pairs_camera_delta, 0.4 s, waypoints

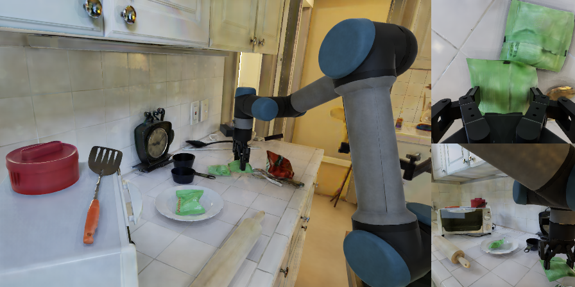R 95 85 1091, -5 95 30, -24 -30 92, 62. Camera 461, 6 -95 -31

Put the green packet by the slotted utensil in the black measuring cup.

position x=+1 y=-43 z=-12 rotation rx=+0.6 ry=+0.1 rz=+0.3 grip=-40
